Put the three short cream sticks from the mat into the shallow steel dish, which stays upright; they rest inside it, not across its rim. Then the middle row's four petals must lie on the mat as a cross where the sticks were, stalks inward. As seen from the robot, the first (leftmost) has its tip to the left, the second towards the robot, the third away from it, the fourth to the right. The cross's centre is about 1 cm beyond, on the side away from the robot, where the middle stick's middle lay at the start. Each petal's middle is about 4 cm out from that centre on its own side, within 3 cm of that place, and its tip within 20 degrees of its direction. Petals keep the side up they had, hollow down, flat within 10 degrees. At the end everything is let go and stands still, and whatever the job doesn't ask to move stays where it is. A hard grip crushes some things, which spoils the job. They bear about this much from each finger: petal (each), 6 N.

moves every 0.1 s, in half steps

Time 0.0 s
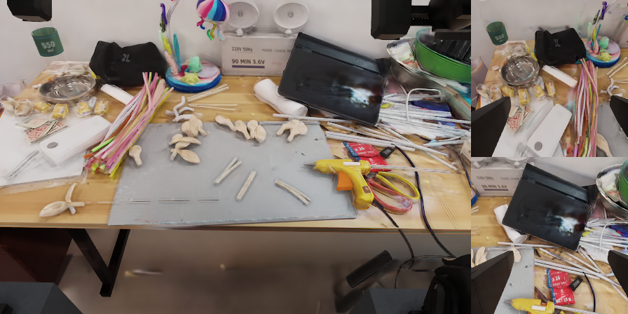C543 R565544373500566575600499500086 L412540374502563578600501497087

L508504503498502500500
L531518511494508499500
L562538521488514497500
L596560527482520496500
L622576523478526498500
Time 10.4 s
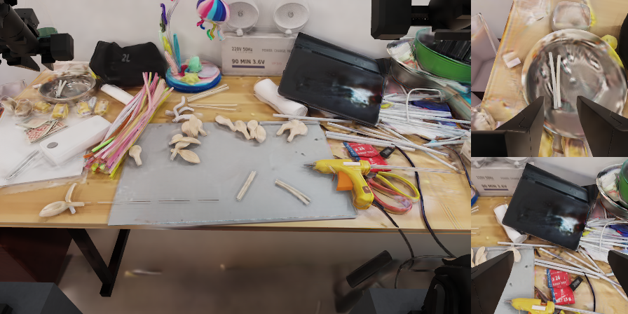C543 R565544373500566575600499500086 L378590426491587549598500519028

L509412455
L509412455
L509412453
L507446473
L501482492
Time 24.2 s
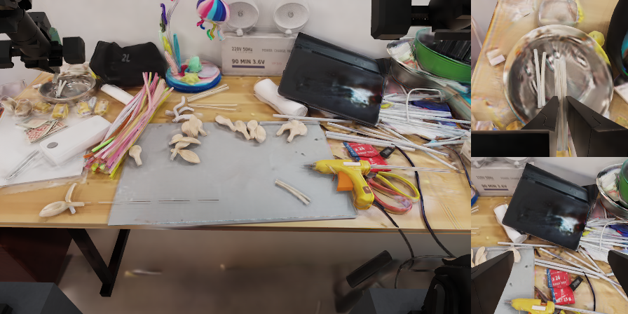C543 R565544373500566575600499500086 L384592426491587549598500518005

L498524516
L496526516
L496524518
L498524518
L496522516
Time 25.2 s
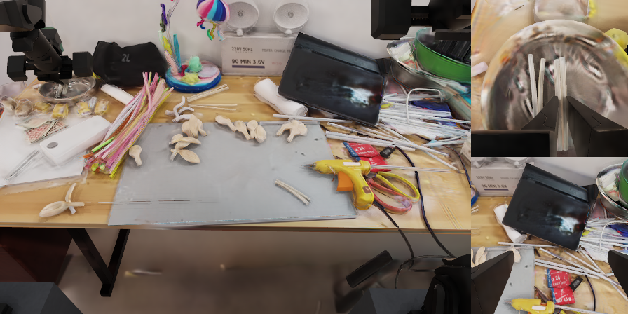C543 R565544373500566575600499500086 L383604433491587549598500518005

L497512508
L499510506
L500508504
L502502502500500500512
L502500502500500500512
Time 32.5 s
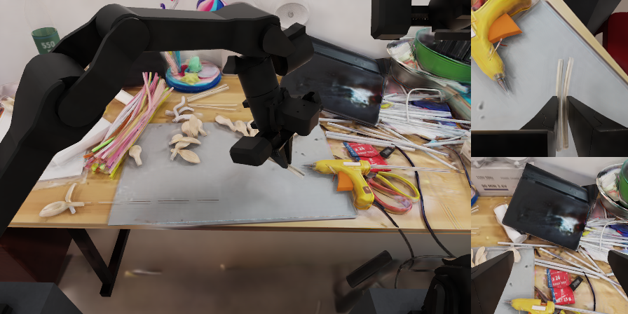C543 R565544373500566575600499500086 L520593350538590479440507420006

L470420519505500490500
L483450512503500494500
L494482503
hold
hold
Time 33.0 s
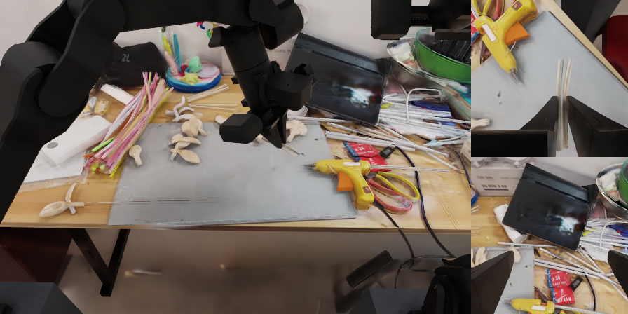C543 R565544373500566575600499500086 L518584352541589481440510421006

hold
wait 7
L497500508500496500500
L487502529500486500500
L472504555500472504500
L451506581499458506500
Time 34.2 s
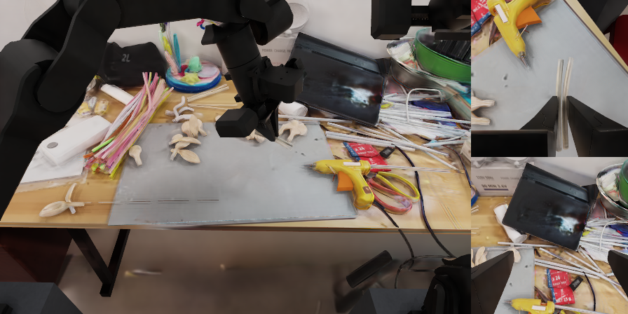C543 R565544373500566575600499500086 L514585359541590486450509414006

L432504603500446504500
L413510619498434504500
L393508631498422504500
L373508635498414504500
L352504637498410502500
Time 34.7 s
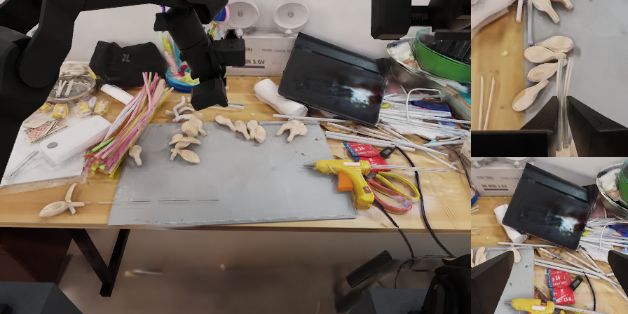C543 R565544373500566575600499500086 L488587390539592511511507401006

L333506631498406500500
L316502621500402498500
L305504606501402494500
L301500589503402492500
L299500571505406492500
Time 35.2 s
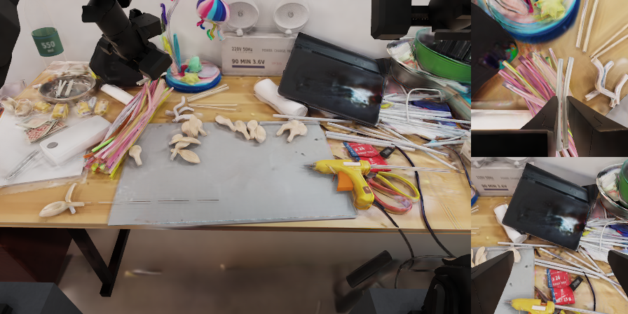C543 R565544373500566575600499500086 L446588416523591535577505436006

L305498553507412493500
L315496536507418491500
L333494522509426491500
L354496510509436493500
L383496503507448495500
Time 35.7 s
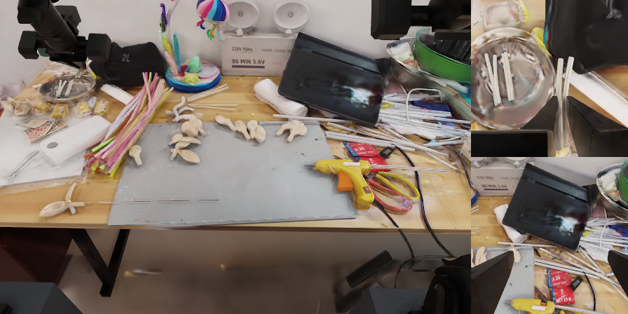C543 R565544373500566575600499500086 L399588425497587548600501505006

L412496498506462497500
L450496499504478496500
L480500500502492498500
hold
hold
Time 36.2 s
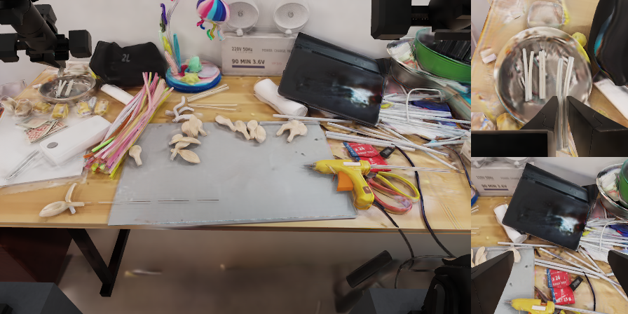C543 R565544373500566575600499500086 L390587425491586549598500519006

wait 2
L499510506
L501522512
L498526516
L498526516
L496522514
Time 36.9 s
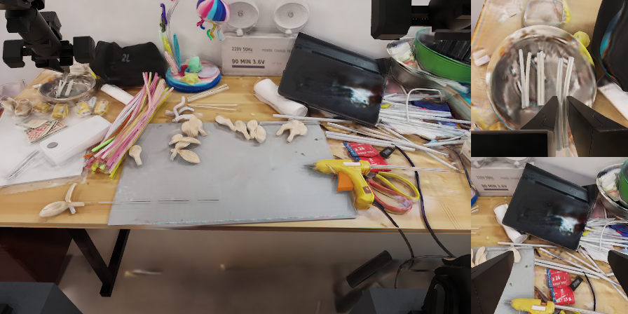C543 R565544373500566575600499500086 L389592428491586549598500519006

L496522514
L498524516
L498524516
L496524516
L498522514
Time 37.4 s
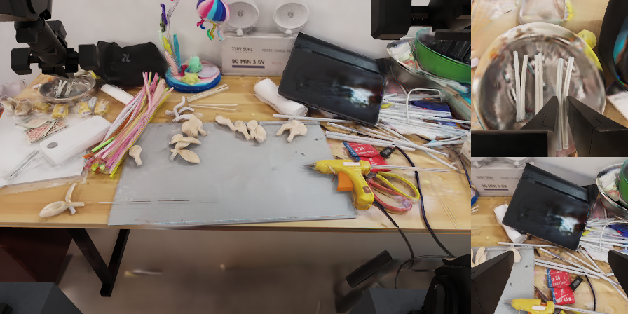C543 R565544373500566575600499500086 L389598431491586549598500519006

L496522514
L496524516
L498526516
L496518514
L497514510
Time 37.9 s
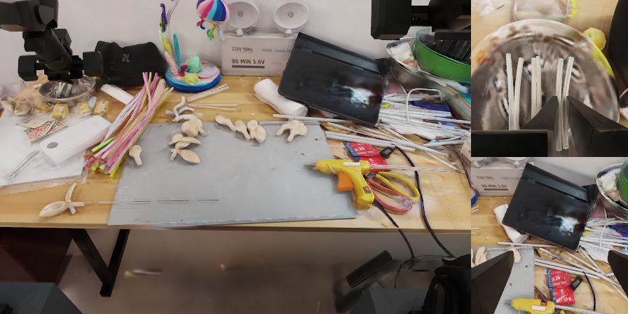C543 R565544373500566575600499500086 L389604434491587549598500519006

L499510508
L499508506
L500504504
L500502502500500500514
L500500502500500500511
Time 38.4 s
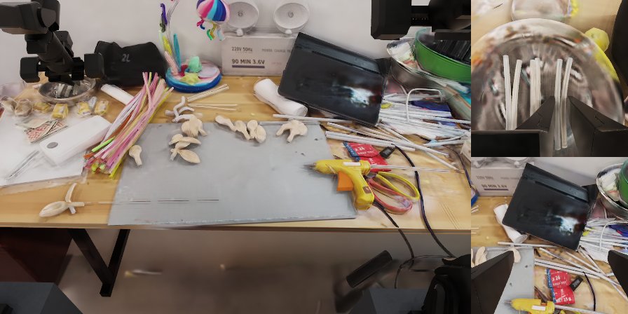C543 R565544373500566575600499500086 L388606435491586549598500518015

L500500502500500500506
hold
hold
hold
hold
hold
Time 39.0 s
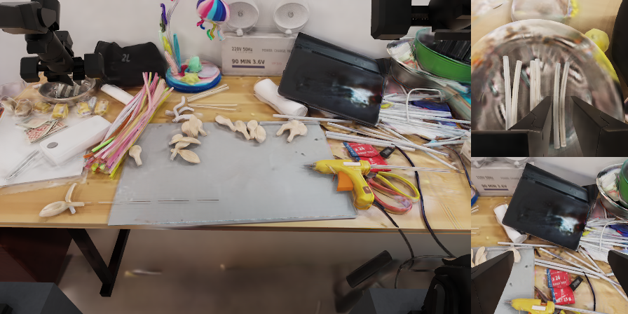C543 R565544373500566575600499500086 L388606435491586549598500518016

L504462480500500500512
L508422461500500500512
L507402451500500500506
L509400451
L510406449
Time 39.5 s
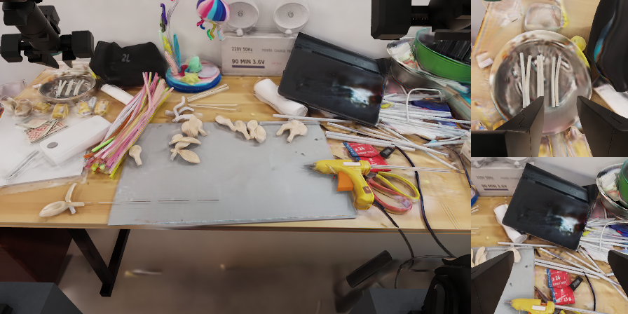C543 R565544373500566575600499500086 L390588427491586549598500518028

L510406449
L507444471
L501482490
hold
hold
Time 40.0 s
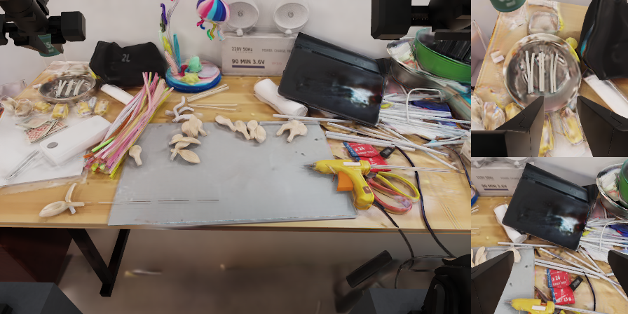C543 R565544373500566575600499500086 L391576421491586549598500518028

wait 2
R496502504
R484506514496496500500
R470512531490490499500
R453518547486484498500
R435528557484480498500
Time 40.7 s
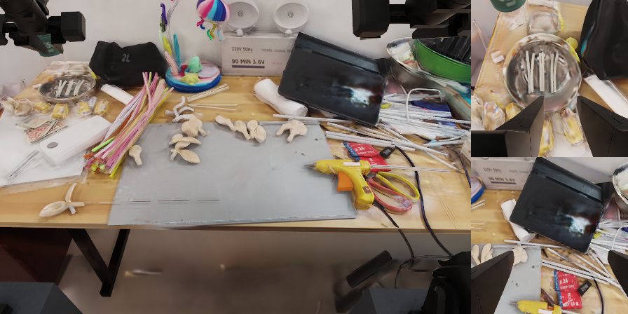C543 R558547380495571570600499508086 L391576421491586549598500518028

R419542564482478498500
R402554566478474498500
R388564564478472496500
R379578557477472493500
R372592548477472493500
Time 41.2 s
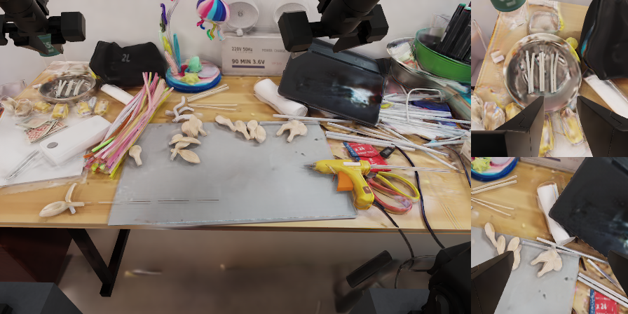C543 R535561394485582555596499528086 L391576421491587549598500518028

R367600536477470493500
R369604524477470491500
R374606510479472492500
R387602500481476492500
R402594491485480492500
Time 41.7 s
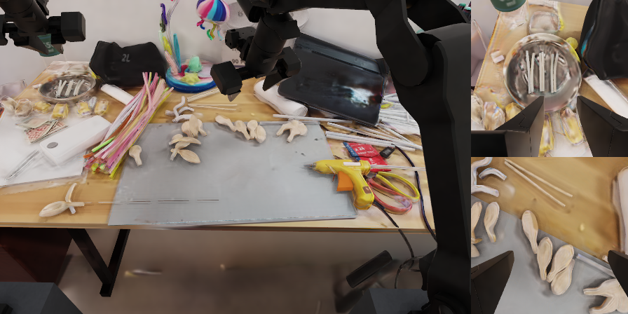C543 R501590397481593531585500552086 L391576421491587549598500518028

R421578485487484493500
R443558488490488495500
R467534490494492495500
R488514497
hold
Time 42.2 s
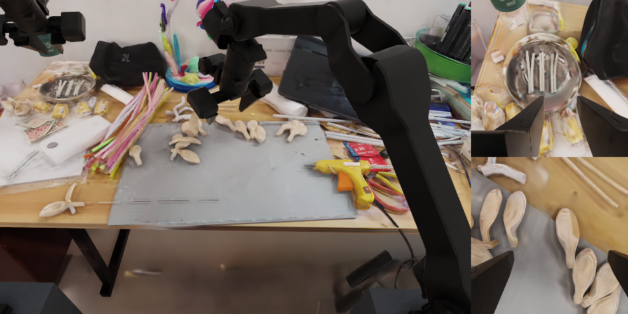C543 R491601395482595524581500559086 L391576421491587549598500518028

hold
hold
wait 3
R497504512500498502460
R494508521502494502460
R493510527502492500461
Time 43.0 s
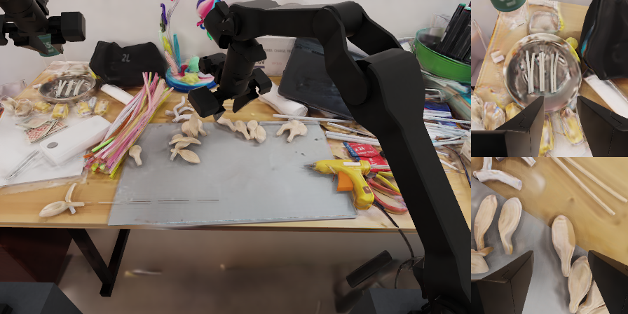C543 R491602397481595524580501560050 L391576421491587549598500518028

R489512525502492500483
R491510525502494502500
R495518513500496500500
R498526504496498498500
R500520500
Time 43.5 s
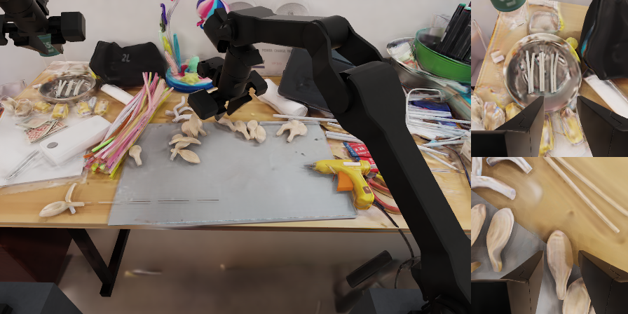C543 R490606401480595523577501563032 L391576421491587549598500518028

R500512500
R500512500
R500512500
R500508500
R500504500500500500491
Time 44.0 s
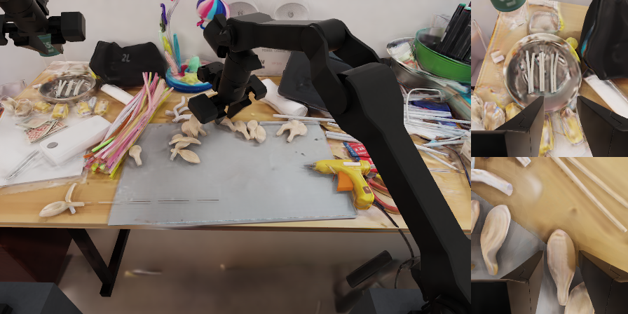C543 R490609401480595522577501563032 L391576421491586549598500518028

R500502500500500500491
hold
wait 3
R494498497
R489496495
R490480497
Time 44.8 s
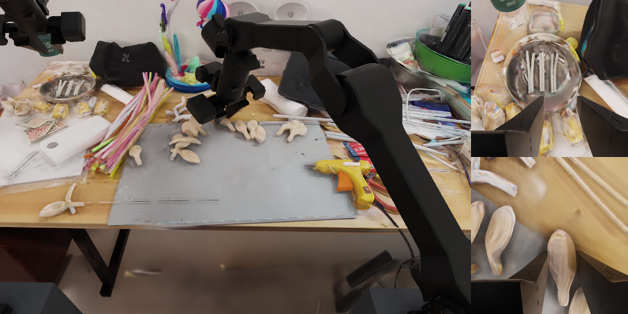C543 R488609401480595522577501564023 L391576421491586549598500518028

R496468500
R499452488504500502500
R501444476508500505500
R498466482506500505500
R499488494
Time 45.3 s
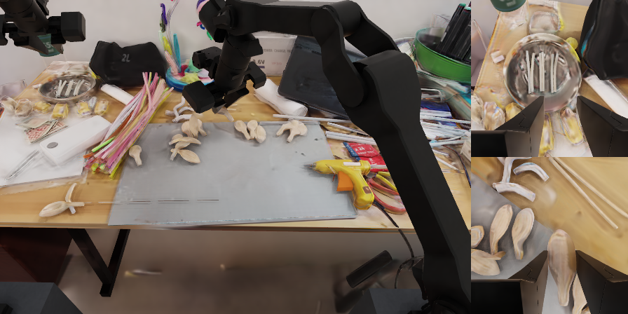C543 R488599398478594526577500564023 L391576421491586549598500518028

hold
hold
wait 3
R497500494500496498500
R494500477498484498500
R487504450498468496500
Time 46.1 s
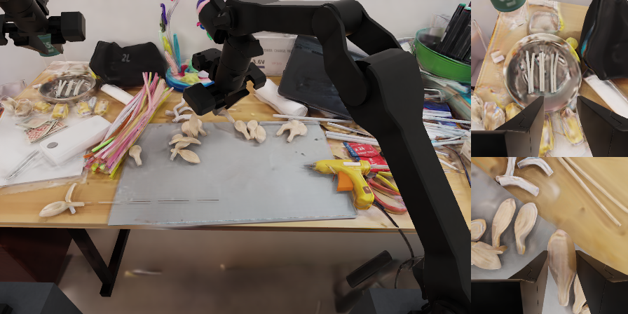C543 R488599395478595524573500569023 L391576421491586549598500518028

R486508426499454494500
R486512406499444494500
R492512392497436494500
R498516385496434496500
R503516384498434498500
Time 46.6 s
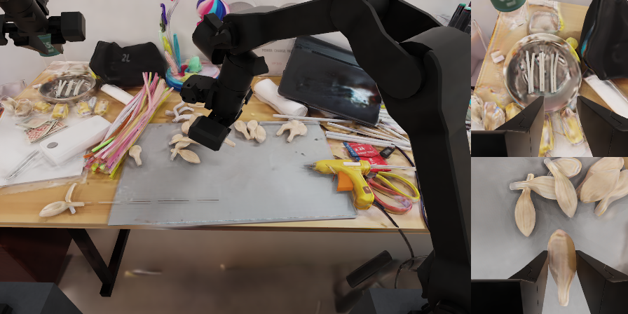C543 R486600373473596510535500594023 L391576421491586549598500518028

R510516390500440500500
R513516403500448502500
R512514427500460502500
R509508455500476500500
R504504480500490500500
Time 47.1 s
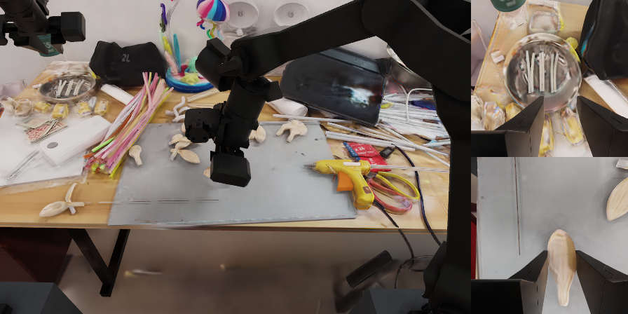C543 R488603351470595497495501600023 L391576421491587549598500518028

R503502494
hold
hold
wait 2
R500512500
R500524500
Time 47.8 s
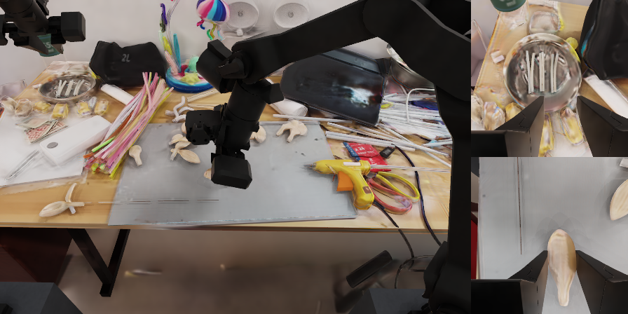C543 R488604351469595497495501600023 L391576421491586549598500518028

R500524500
R500516500
R500514500
R500512500
R500508500
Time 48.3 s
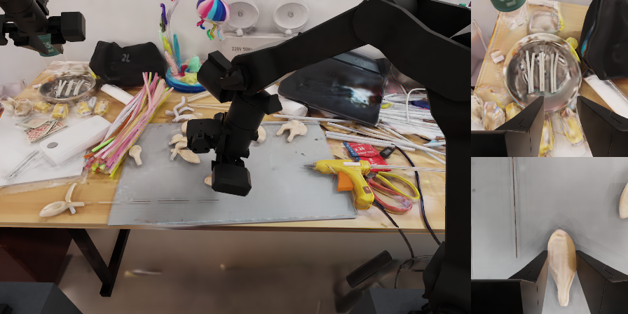C543 R488608351469595497495501600023 L391576421491586549598500518028

R500504500500500500507
R502502500500500500507
hold
hold
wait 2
R500480502
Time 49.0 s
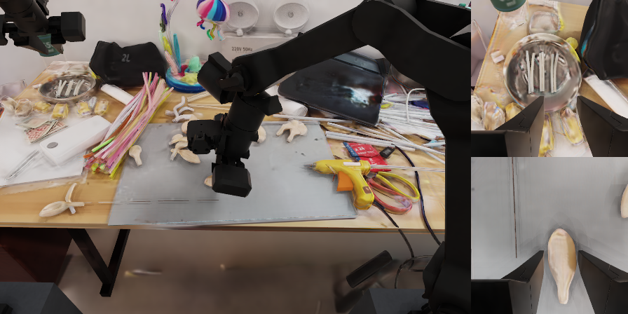C543 R488608351469595497495501600031 L391576421491586549598500518028

R500460502
R501450510
R504454519
R506454523
R506454523
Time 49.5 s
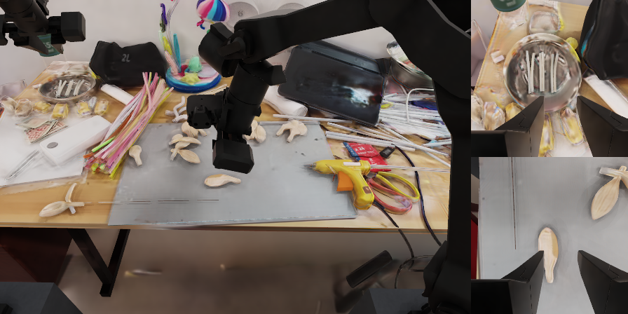C543 R489597355469595497495501600031 L391576421491586549598500518028

R505474513486538498500
R502492504472578499500
R500502500466600500500
R500502500466598500500
R500500500480558500500
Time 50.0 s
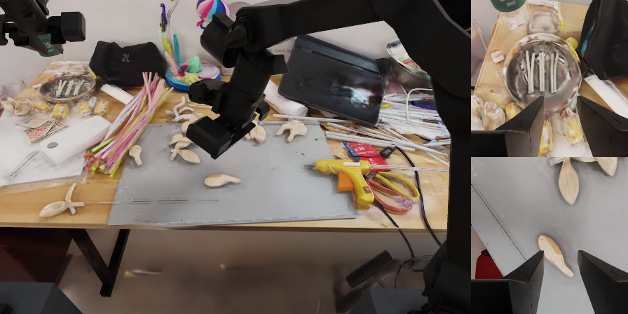C543 R489595356469595497556520580031 L391576421491586549598500518028

R498500500492520499500
hold
hold
hold
R501500510502504498500
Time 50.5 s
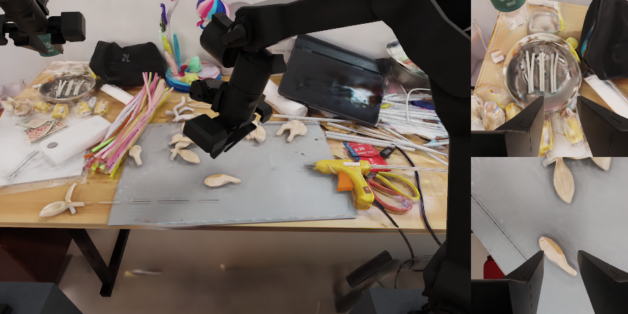C543 R489595356469595497559521578031 L391576421491586549598500518028

R506504541505516494500
R514506578507532489500
R522508611509546487500
R531510622510552485500
R539512623512554485500
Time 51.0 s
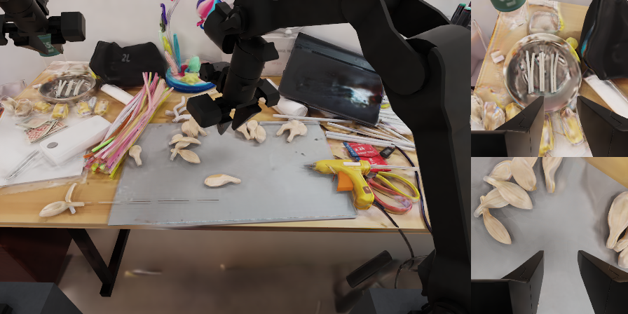C543 R494597379481597513583509556031 L391576421491586549598500518028

R542512611514550485500
R539510589511542489500
R524506553507526495500
R512504521502510498500
R502502504
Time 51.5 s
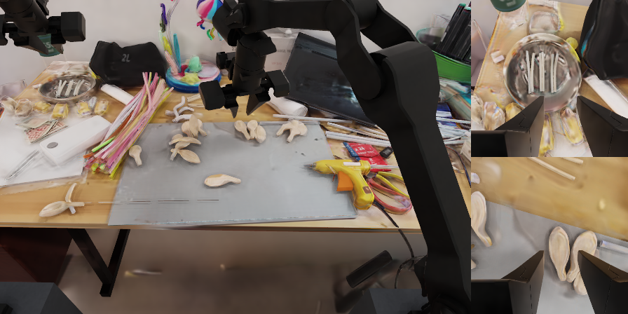C543 R500600394492597522594500534031 L391576421491586549598500518028

hold
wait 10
R496510504500496500500
R497522510500492500500
R493528513500490500500
R497520510500492500500
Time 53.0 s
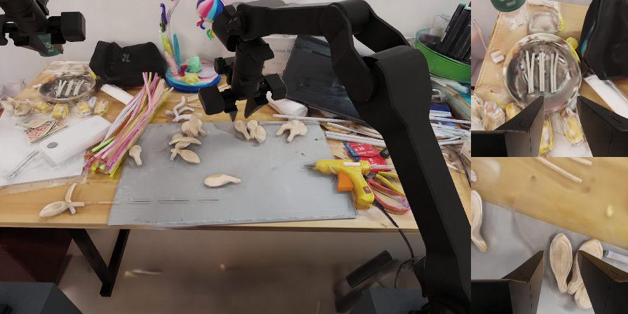C543 R500603396491597522592500538031 L391576421491586549598500518028

R498520504
R500526500
R500526500
R500520500
R500512500
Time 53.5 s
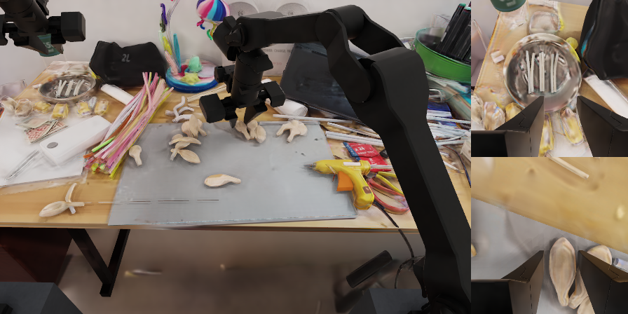C543 R499609396491597522592500540031 L391576421491586549598500518028

R502508500
R502504500500500500491
R500504498500500500491
R498504498
hold
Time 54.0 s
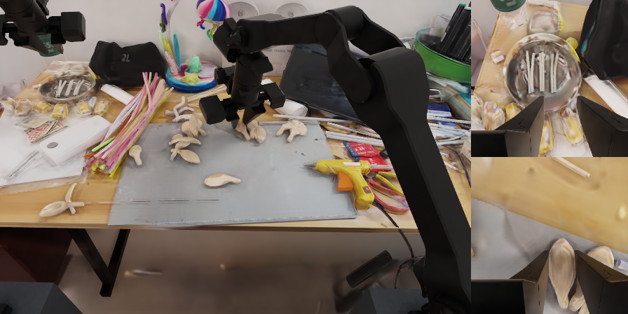C543 R499609396491597522592500540022 L391576421491586549598500518028

hold
R496498498
R490496495
R492482497
R496470500
R501454488
R503444474
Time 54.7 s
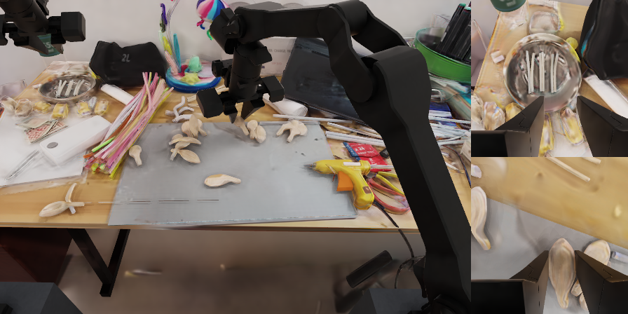C543 R498603394491597522592500540022 L391576421491586549598500518028

R502462480505456489500
R499486492511410475500
R500500502513386469500
R500500502513386469500
R500500500513388469500
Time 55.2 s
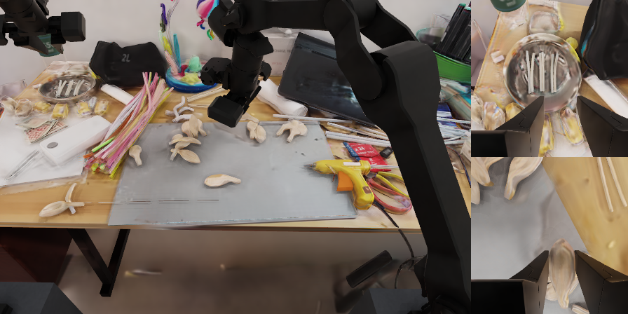C543 R498599393491597522544484588022 L391576421491586549598500518028

R500500500513388469500
R500500500513386471500
R500498500511388471500
R500500500513386469500
R500500500513386471500
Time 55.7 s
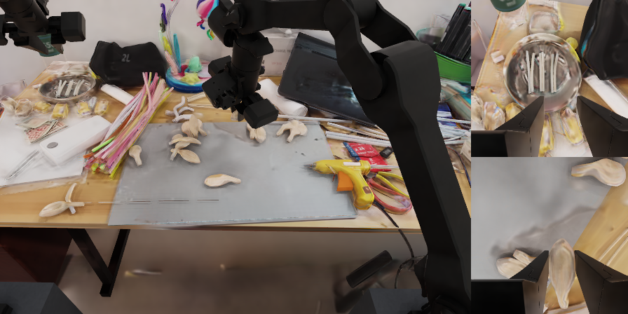C543 R498599393491597522438477575022 L391576421491586549598500518028

R500502500508432483500
R500500500503478494500
hold
hold
hold
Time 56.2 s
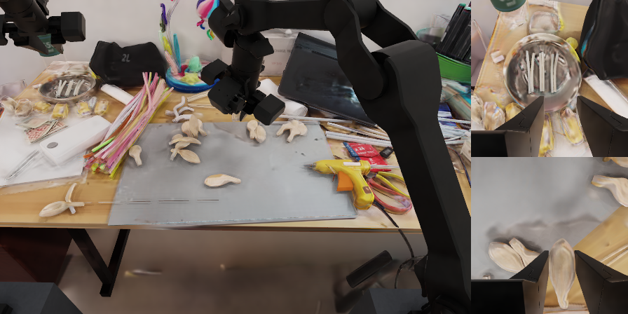C543 R498599393491597522424479561022 L391576421491586549598500518028

hold
hold
R498504486496492498500
R494510445489476495500
R493518395477456489500
R496524351467440486500
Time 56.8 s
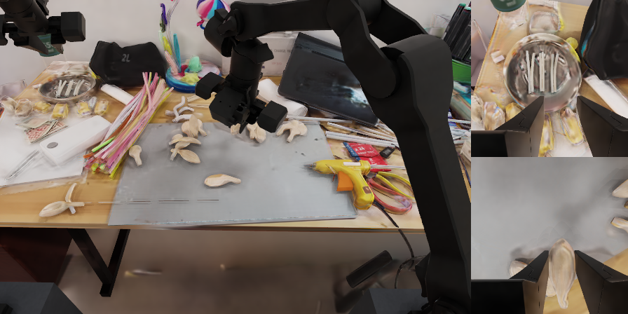C543 R498601379492599509412488546022 L391576421491586549598500518028

R507524326463430488500
R519520321463430492500
R528514334464436494500
R531508365470448497500
R521504416480468498500
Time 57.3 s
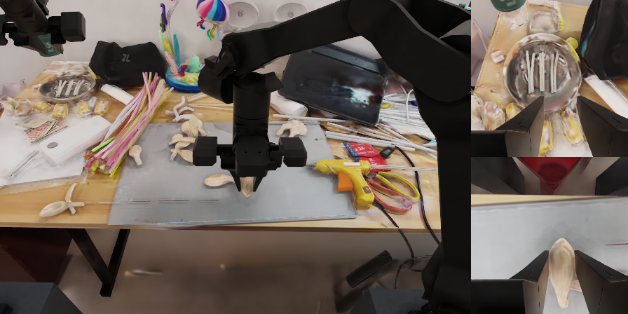C543 R503604340500597477400500496022 L391576421491586549598500518028

R510502467492488499500
R503500494
hold
hold
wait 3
R500512500
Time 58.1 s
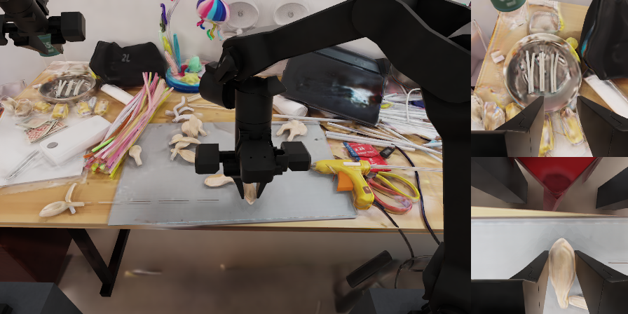C543 R504604337501597475400500493022 L391576421491586549598500518028

R498524500
R500522500
R500516500
R498514502
R500512500
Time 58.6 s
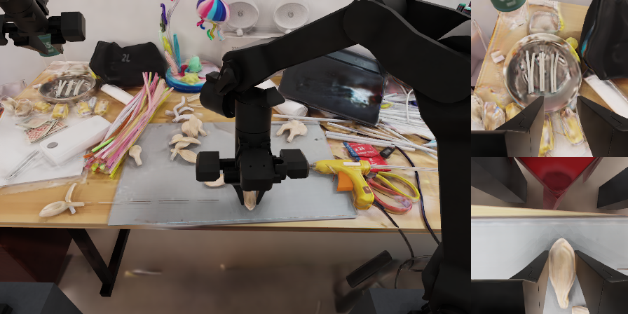C543 R504608337501597475400500493022 L391576421491586549598500518028

R500508500
R500504500500500500508
R500502500500500500508
R500500500500500500505
hold
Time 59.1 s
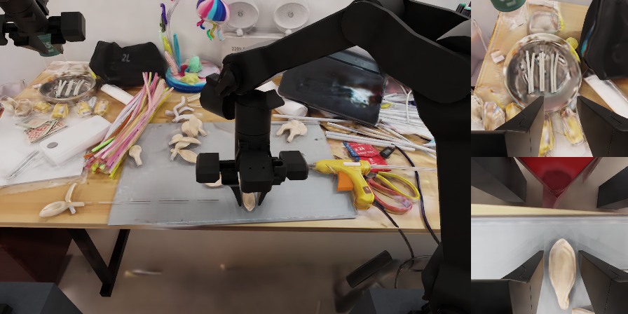C543 R504609338501597476400499493030 L391576421491586549598500518028

hold
hold
R500480500
R500460500
R499452510
R500454520
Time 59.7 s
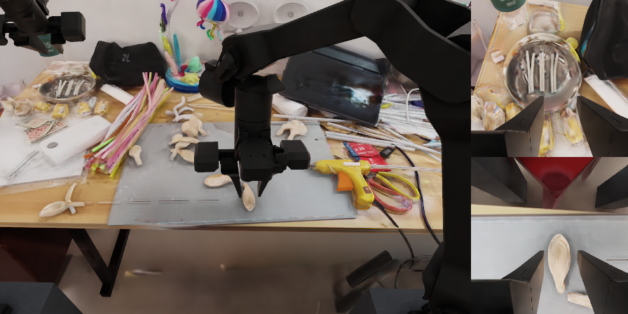C543 R504603338501597476400499494030 L391576421491586549598500518028

R503456526500500500540
R503456525500500500540
R500472514501536492535
R499490506500572484514
R502500500498592480500
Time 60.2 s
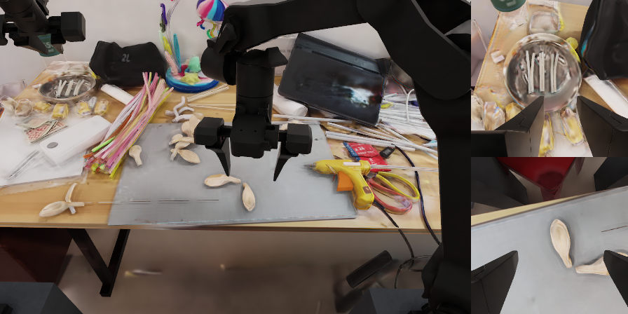C543 R504596342501597475403508525079 L391576421491586549598500518028

R500500502498592480500
R500500500498592478500
R498498500500594478500
R498500500499556488500
R500500502500520496500
